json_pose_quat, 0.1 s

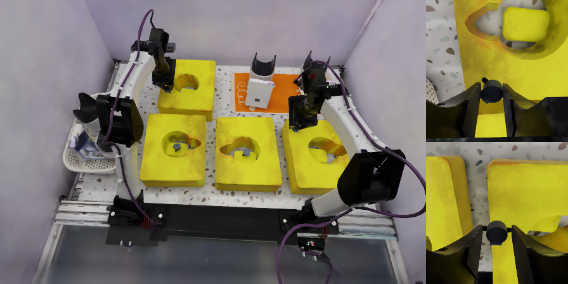R 318 -260 146, 38 1 -92, 3 -100 0, 39. L 485 235 144, 43 -3 -90, -5 -100 1, 29. Camera -165 18 893, 47 3 -88, 4 -100 -1
{"right": {"position": [0.318, -0.260, 0.146], "rotation": [0.002, -0.981, -0.016, -0.194], "gripper": 0.039}, "left": {"position": [0.485, 0.235, 0.144], "rotation": [0.009, 0.975, -0.023, 0.219], "gripper": 0.029}}

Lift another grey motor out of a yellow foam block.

{"right": {"position": [0.340, -0.224, 0.155], "rotation": [0.005, -0.976, -0.031, -0.215], "gripper": 0.000}, "left": {"position": [0.471, 0.242, 0.140], "rotation": [0.008, 0.976, -0.031, 0.217], "gripper": 0.000}}
